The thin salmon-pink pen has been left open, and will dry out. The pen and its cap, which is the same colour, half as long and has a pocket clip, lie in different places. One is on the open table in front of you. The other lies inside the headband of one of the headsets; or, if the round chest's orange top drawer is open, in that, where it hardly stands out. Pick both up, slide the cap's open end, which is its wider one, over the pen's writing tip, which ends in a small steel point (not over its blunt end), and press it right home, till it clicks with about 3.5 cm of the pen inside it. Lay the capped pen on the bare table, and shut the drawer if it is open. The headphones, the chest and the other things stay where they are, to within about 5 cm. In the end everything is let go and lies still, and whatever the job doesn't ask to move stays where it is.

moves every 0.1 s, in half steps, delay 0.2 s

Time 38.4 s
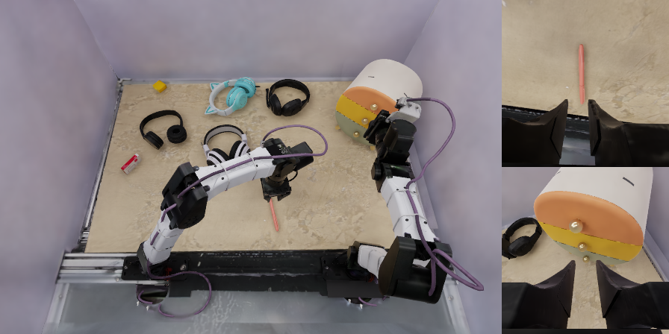C563 R594693386522528593595516473030 L514727340496599515598501519028

hold
hold
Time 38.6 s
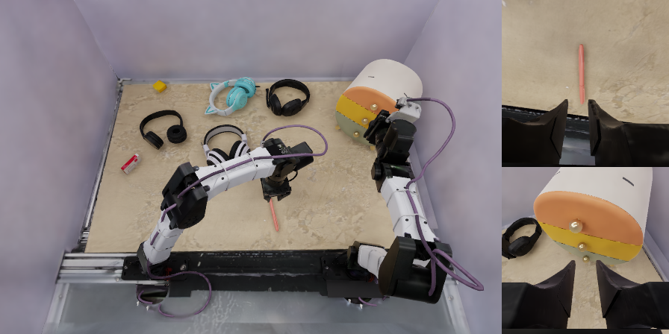C563 R594693386522528593595516473030 L514727340496599515598501519028

hold
hold
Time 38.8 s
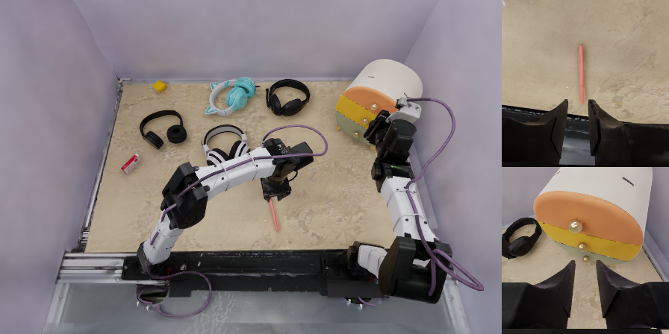C563 R594693386522528593595516473030 L514727340496599515598501519028

hold
hold
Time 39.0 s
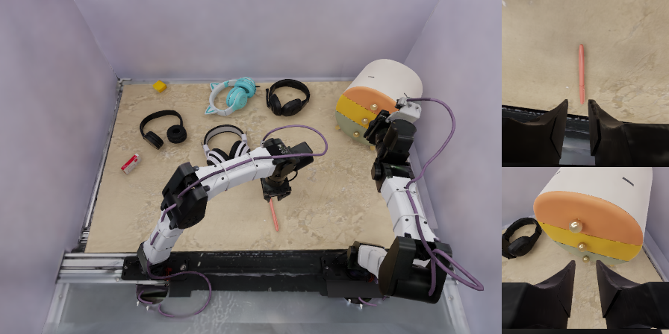C563 R594693386522528593595516473030 L514727340496599515598501519028

hold
hold
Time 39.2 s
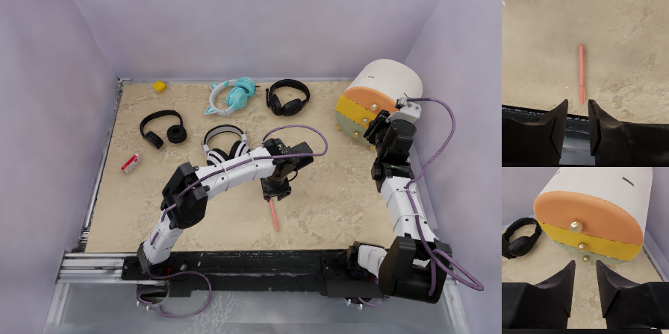C563 R594693386522528593595516473030 L514727340496599515598501519028

hold
hold
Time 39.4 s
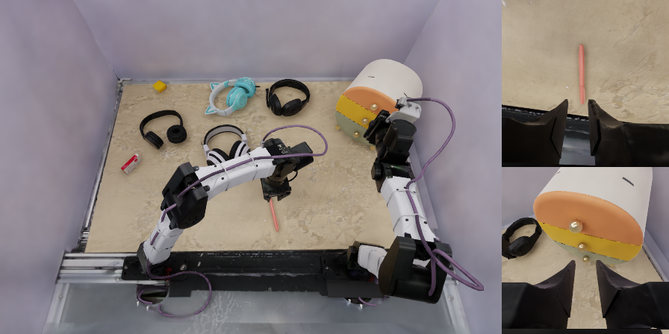C563 R594693386522528593595516473030 L514727340496599515598501519028

done
